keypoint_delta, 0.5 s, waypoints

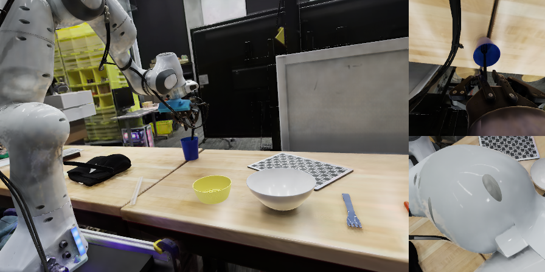R -96 228 1151, 13 93 35, -94 -1 35, 32. Camera 371, -3 23 97, 99 13 0

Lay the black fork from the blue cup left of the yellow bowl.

R511516522495499504503500498
